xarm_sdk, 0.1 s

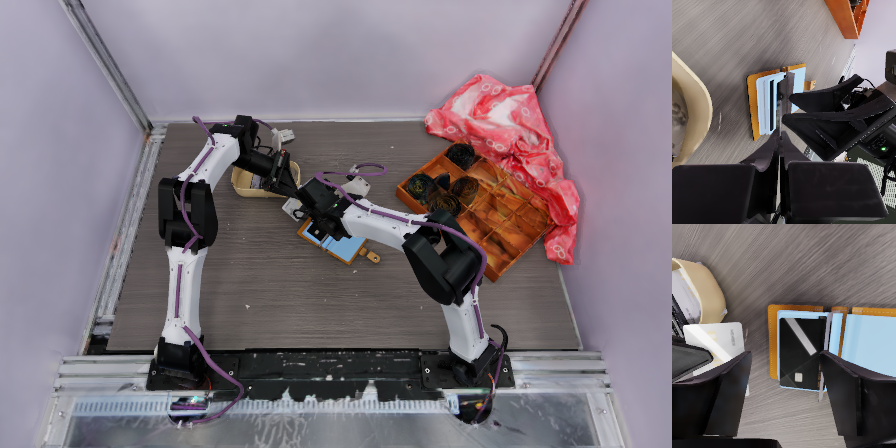R 378 16 55, 66 1 -75, -49 -76 -43, 73. L 429 83 84, -10 -85 -52, -30 -47 83, 1. Camera -158 -29 966, 49 1 -87, -1 -100 -2
right.set_servo_cartesian([378.1, 15.6, 54.6, -150.1, -29.7, -48.8])
right.set_gripper_position(698)
left.set_servo_cartesian([429.2, 83.3, 84.0, 122.1, -11.7, -14.3])
left.set_gripper_position(5)

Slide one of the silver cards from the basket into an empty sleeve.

right.set_servo_cartesian([359.8, -1.0, 34.5, -169.6, -34.0, -37.9])
right.set_gripper_position(746)
left.set_servo_cartesian([429.0, 84.3, 83.7, 120.9, -11.3, -13.8])
left.set_gripper_position(0)
